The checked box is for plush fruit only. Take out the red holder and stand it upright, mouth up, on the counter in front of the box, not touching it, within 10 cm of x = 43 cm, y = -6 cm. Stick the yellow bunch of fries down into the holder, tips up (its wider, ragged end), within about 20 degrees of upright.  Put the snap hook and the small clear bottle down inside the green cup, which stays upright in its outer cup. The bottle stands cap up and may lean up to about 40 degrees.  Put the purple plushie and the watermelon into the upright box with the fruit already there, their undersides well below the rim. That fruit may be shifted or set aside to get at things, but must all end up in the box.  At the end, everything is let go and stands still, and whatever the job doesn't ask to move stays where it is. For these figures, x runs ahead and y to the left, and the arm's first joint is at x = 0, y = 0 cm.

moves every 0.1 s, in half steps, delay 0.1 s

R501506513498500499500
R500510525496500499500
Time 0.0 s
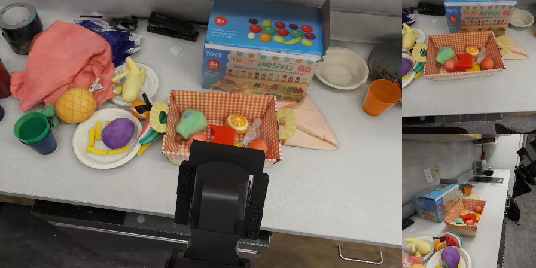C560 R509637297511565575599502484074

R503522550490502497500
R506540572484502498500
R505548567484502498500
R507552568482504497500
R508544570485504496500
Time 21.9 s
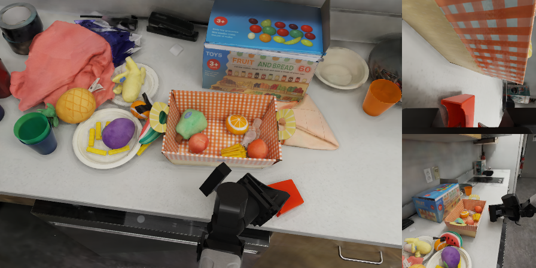C560 R548684316562540568541410516024

R509504515
R506502508
R503502505
hold
hold
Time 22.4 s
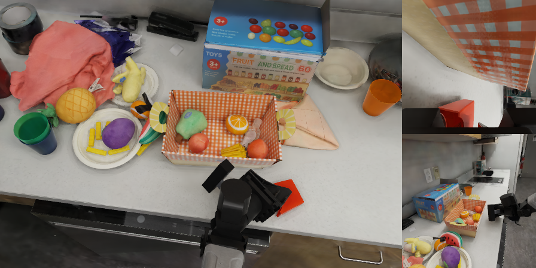C560 R550684319561540568541410516024

hold
hold
R500498500500502500475
R500496500498502499475
R501498498498502499490
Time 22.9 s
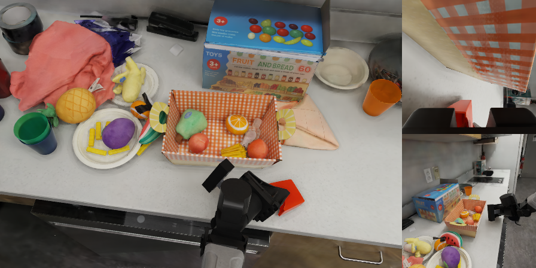C560 R550684319561539569541410515005

R498508493
R498504493499502502500
R498500493
R498484493504502499499
R498468493509502498499
R496446493513500499499
R493424494517500498499
R487416495517500505499
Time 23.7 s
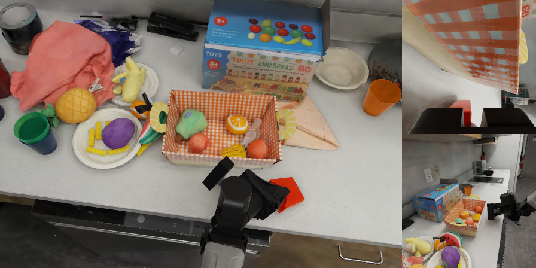C560 R550681320561538569540409513001

R480424497514500510499
R473444499508500523499
R469458500505500530499
R464464503504502538499
R461464506506502541499
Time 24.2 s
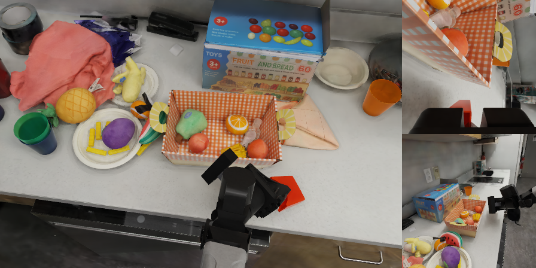C560 R548675318558548566550415517001

R459464508505504545499
R457464505504504547499
R457466507504504549499
R452472508503504550499
R452482508499504551499
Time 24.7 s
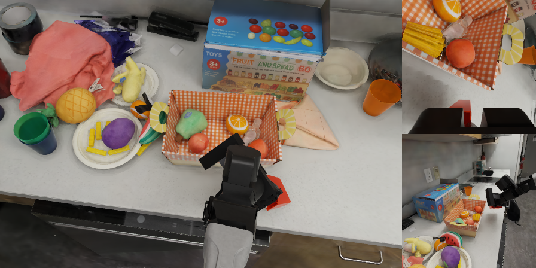C560 R541672317543568559572434523001

R455496507495504552499
R455508505490504553499
R454512502490504553499
R451508504490504553499
R451504504490504555499
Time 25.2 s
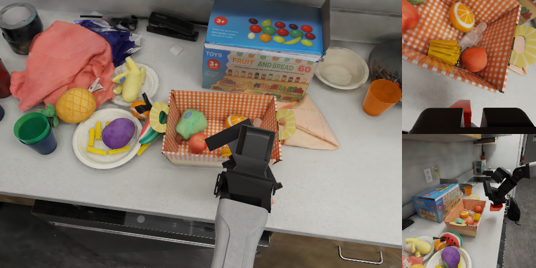C560 R534671317521583551589462525001

R453508506488504553499
R455514505488504553499
R462522502491504543499
R471524501495504536499
R478520498495504528499
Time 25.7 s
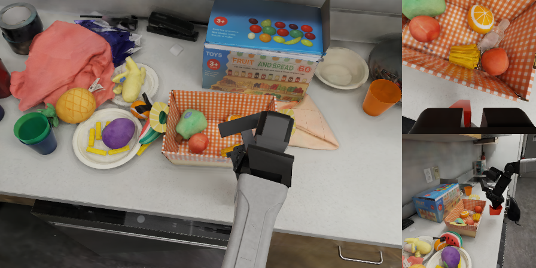C560 R529673318496590543597492525001

R482516497494502523499
R484512498496502515499
R488512497496502514499
R489516493496504514499
R493516494495504511499
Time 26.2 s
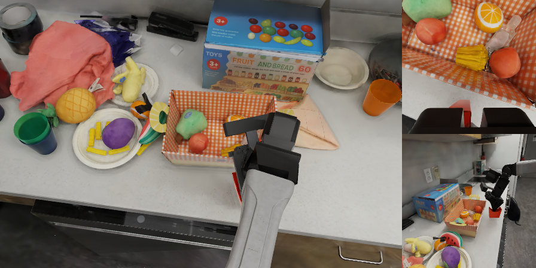C560 R527676318486590542597503525001

R494514492496504509499
R494510492494502507499
R494506492497502505499
R496506493497502503499
R496506493
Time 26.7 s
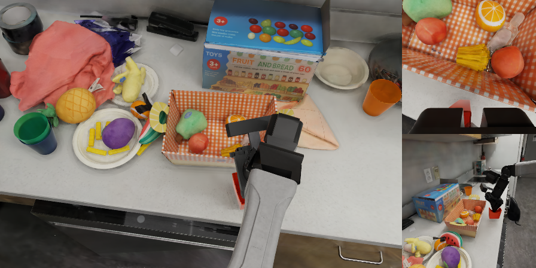C560 R526677318483590541597507525001

R496506493
R496506493
R498506493
R498506493
R498506493
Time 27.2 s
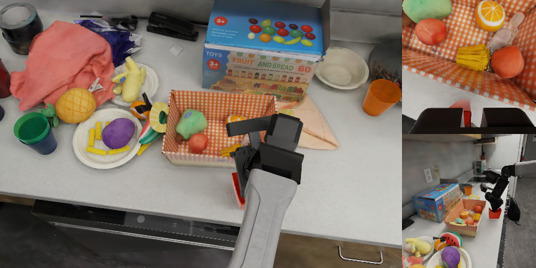C560 R526677318483590541597507524001

R498504493
R499502496
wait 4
R500500500
R500504500
R500510500
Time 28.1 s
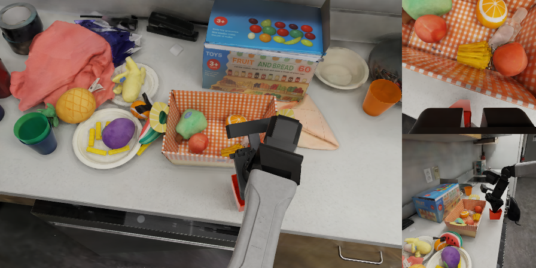C560 R526678317483590540597508523001

R501516502
R500518506
R502518507
R503512505
R502506507
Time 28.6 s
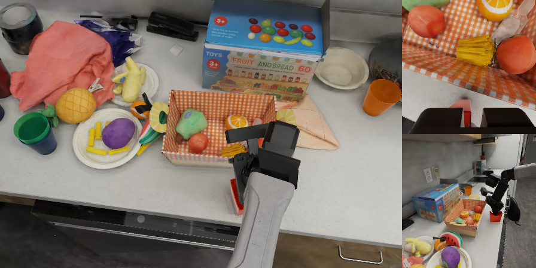C560 R526683316482590539597509523001

R502502507
R503500505
R503500505
R503500505
R503500505
hold
R501500502501500498514
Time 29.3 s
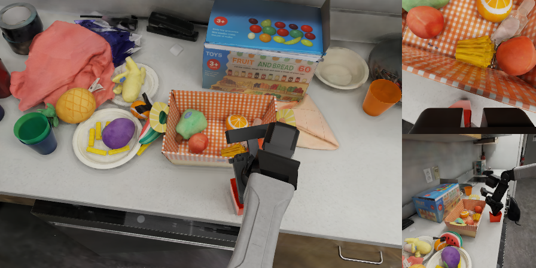C560 R526683317482590540597509523001

R502498501500500500511
R502500501500500500509
hold
R502494501
R501488502502500499500
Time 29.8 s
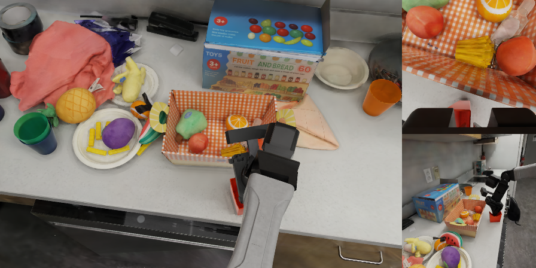C560 R526683317482590540597509523010

R501472502507500496500
R501456502510500494500
R500430500517500492500
R500406500523500490500
R499382496530500489500
R496374491532500488500
R493380494528502487500
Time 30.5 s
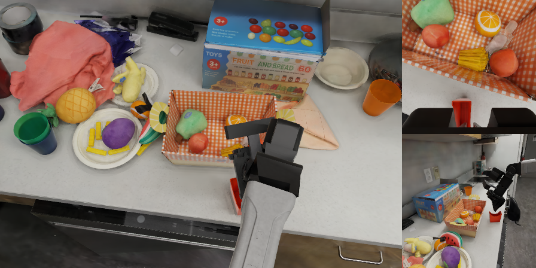C560 R526671317486586550597502524010

R490390499522504487500
R493416519509514488500
R496426538504522486500
R493444558498528483500
R496478563490536485500
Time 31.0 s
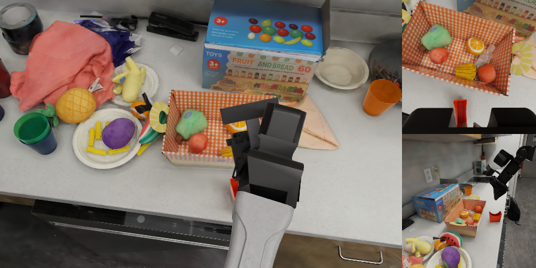C560 R525652319496581559598492518010

R495502559486540484540
R496504555488542482540
R496500547495544478531
R495496544502544476509
R499498535507546473500
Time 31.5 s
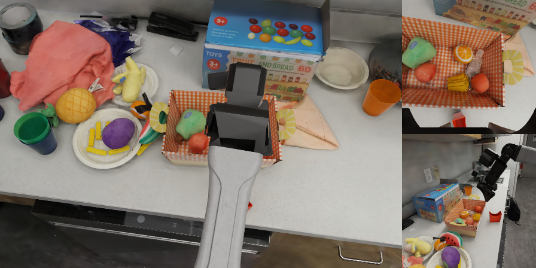C560 R522652330519585550598481496055

R502502532512548470500
R509502529514548469500
R510506525515548467500
R511516520512546468500
R510520517512544470500
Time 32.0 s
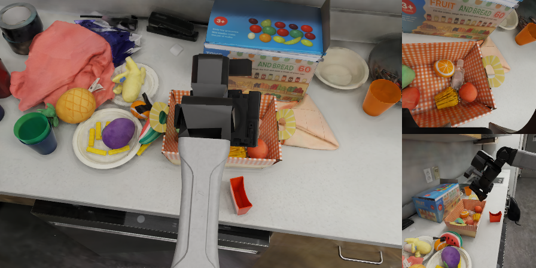C560 R522651336545575549589466470055

R507522512506536477500
R507520514508534477500
R506514518510532476500
R500502516511526480500
R496492514513520483500
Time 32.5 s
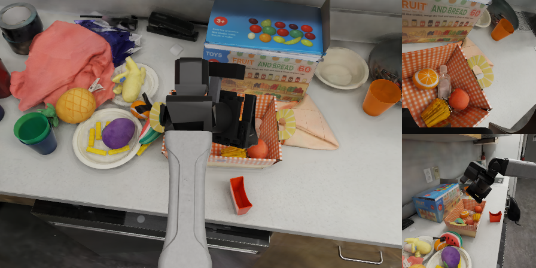C560 R524655338565564540575455451055

R497492512512518487500
R496492509509512490500
R493498511506506493500
R490502508
R488502507
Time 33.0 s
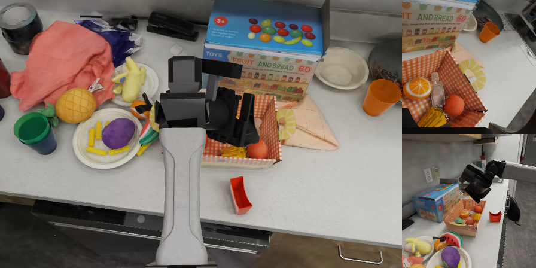C560 R525654339573558537567452443055

R487504509
R487504509
R488506507
R494504507
hold
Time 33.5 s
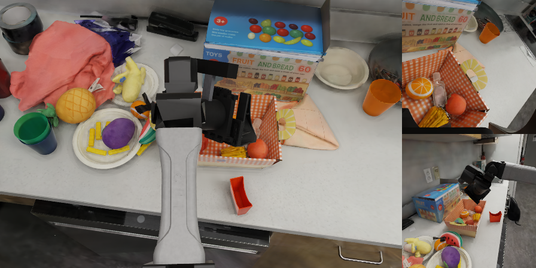C560 R524654339573557538567452443055

hold
hold
hold
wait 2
R508506502499502502500
R514514502498502501500
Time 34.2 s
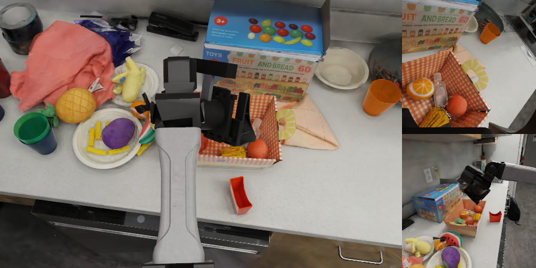C560 R524654340573557538567452443055

R520534503491502504500
R526552505486502505500
R531572506484502506500
R533578507481502508500
R524554502486500507500
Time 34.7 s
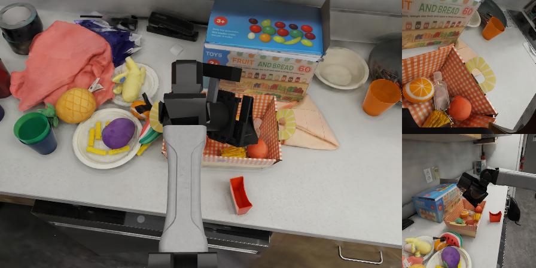C560 R528664342574559533566450443055

R522548504486498507500
R520538503488496505500
R518528503492496506500
R520526501493498504500
R521530499491498504500
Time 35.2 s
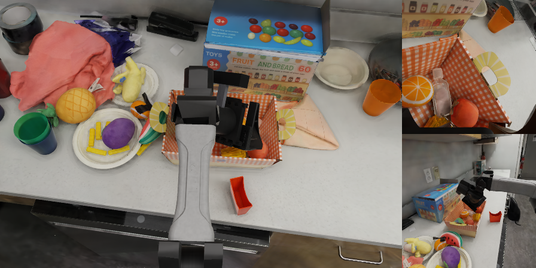C560 R531671343573562530566449445055

R518534501491498504500
R516526502493496504500
R516518502497496505500
R515516500495496503500
R515520491491498504500
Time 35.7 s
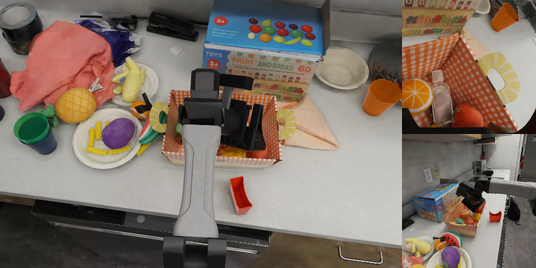C560 R533676345572563529566448446055

R512508493493498504500
R512506495
R511508497
R509508496
R507508496
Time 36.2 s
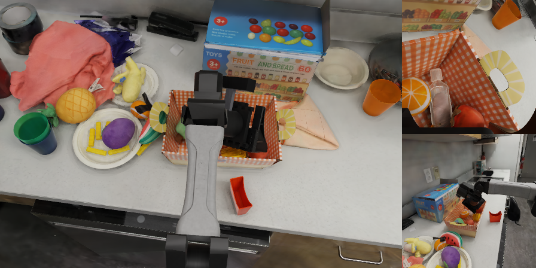C560 R534677345572564528567448447055

R507508496
R507508496
R507508496
R505508495
R503506495
R501504496
hold
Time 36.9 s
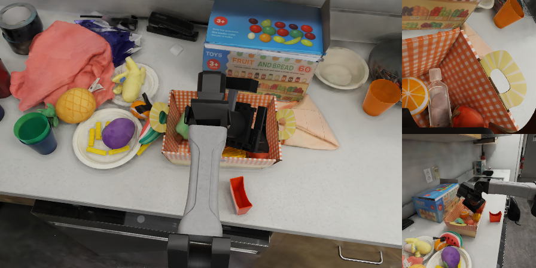C560 R535678345571565528568448448055

hold
hold
hold
hold
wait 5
R502496501502500499468
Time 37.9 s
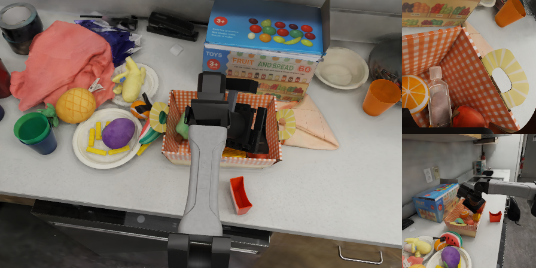C560 R535678344571565527568447449055

R502496501502500499468
R501494498501500498482
R501484496502500499486
R501484498502500499486
R501486498502500499486
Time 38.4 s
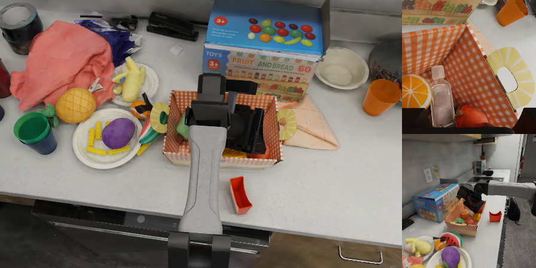C560 R535680344571566527568447449038

R500478500504500499490
R502472501506500500490
R501456502511500499490
R501440502515500498490
R490428508518496501490
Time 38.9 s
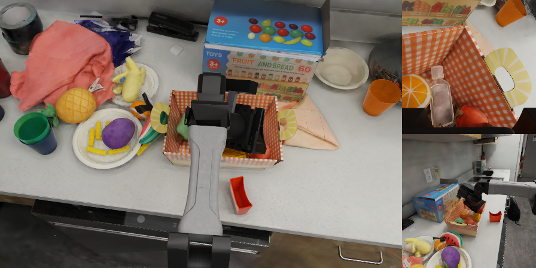C560 R535678344571565528568448449038

R480426513522494502490
R460444527523486508490
R441464536521480516490
R420484545515472521490
R403496555516466525490
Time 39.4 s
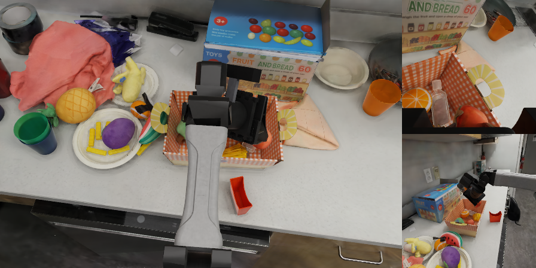C560 R533666346568562539571457445038

R394494563520462528490
R393490561520460528490
R404496549514464526490
R415504542510468523490
R436520533504476518490
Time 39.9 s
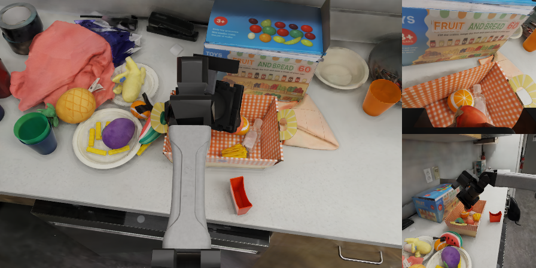C560 R518666356549566557586474456038

R452534527500482515490
R470554519494488509490
R481572516490492508490
R486588513484494506490
R486602513480496505490
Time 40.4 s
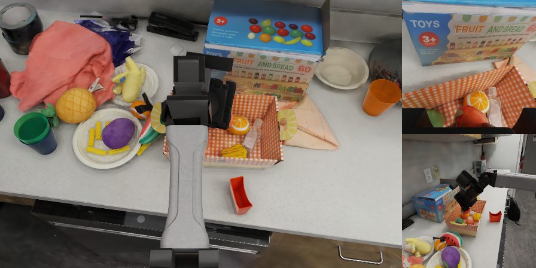C560 R513667359541568561590480462038

R486598513482496504490
R486580513489496503490
R487552511493496502490
R488542507493496502490
R488538507493496502490
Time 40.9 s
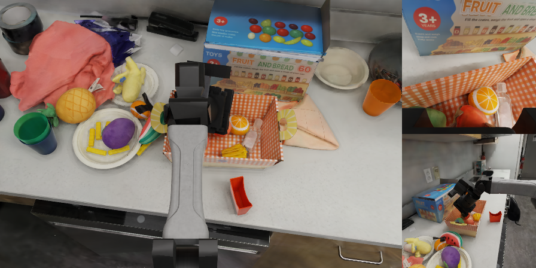C560 R513677360540572557591478464037

R488538507495496503490
R487538511495496503490
R487538509495496503490
R488534507495498503514
R493524504496498501514
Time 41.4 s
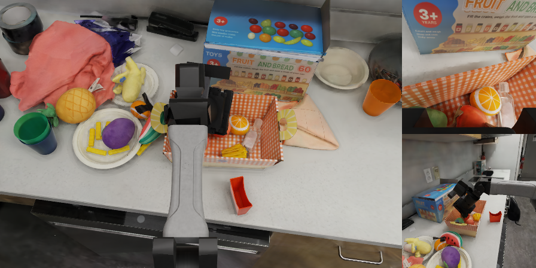C560 R512679360539573556591478465038

R495510503499500502511
hold
R498492501
R498484501504500501500
R497464503508500500500
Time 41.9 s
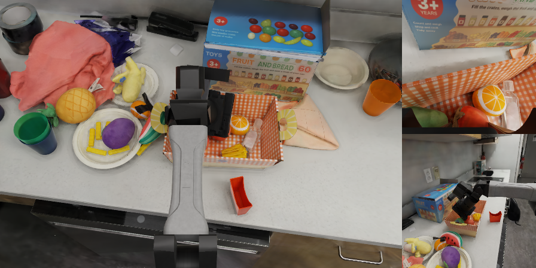C560 R512681360539574555591478465051

R498446501512500501500
R498408499520500501500
R497372495527500501500
R509344488532500502500
R521330485536502503500
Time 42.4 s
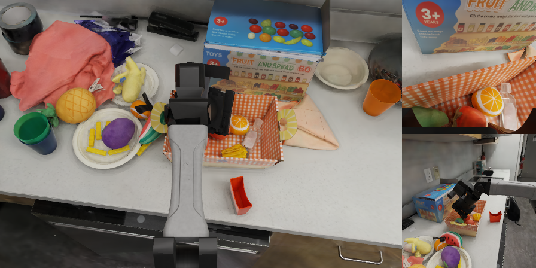C560 R512676361538572558591480465051

R548366484529502508500
R577412483520502511500
R581456484512502511500
R574478486508502510500
R551478487506498510500
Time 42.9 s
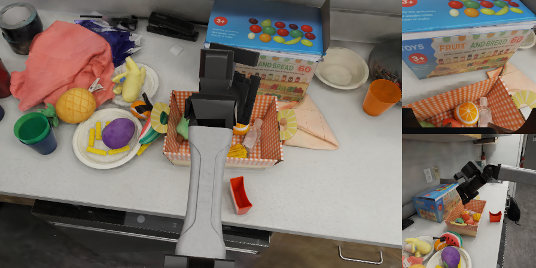C560 R523661360536565567591490460051

R537466491508496508500
R526464494509496506500
R524462496509496504500
R526466494509498504500
R526472494507500504472
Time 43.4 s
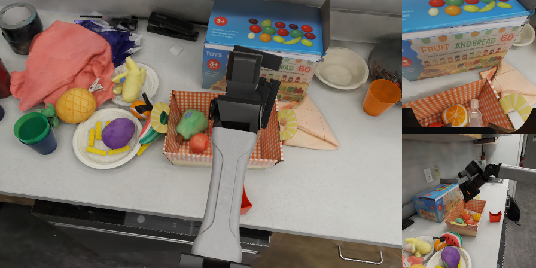C560 R530661359532566568592496461051

R524474494505500503472
R522474495506500502486
R523482500506500502508
R521496499
R516496500
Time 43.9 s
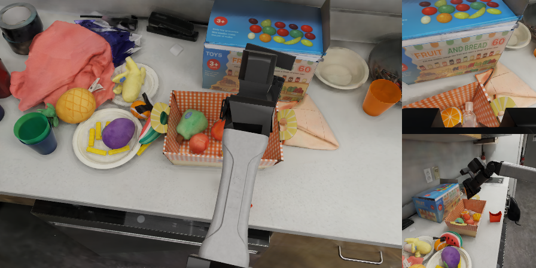C560 R534659358530566569592499461024

R513496499
R510496501
R508496500
R508496500
R510496501
R508496500
R508496500
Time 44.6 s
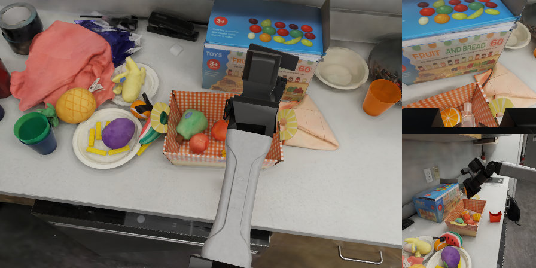C560 R535659358530566569592499461024

R504496501
R502496501
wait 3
R500500506504500499500
R503502513506500500500
R504514518508500500500
